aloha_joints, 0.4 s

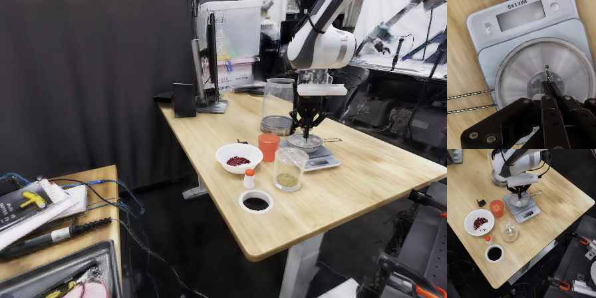R joints -4 32 -14 -115 18 136 15, 539 -157 79, -13 12 -98, 73 69 -1, 3. Camera 204 528 418, 66 -58 -49, -67 -75 -2
[-0.064, 0.554, -0.241, -2.002, 0.323, 2.367, 0.269, 0.04]

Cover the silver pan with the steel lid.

[-0.065, 0.560, -0.240, -1.997, 0.332, 2.369, 0.263, 0.00]
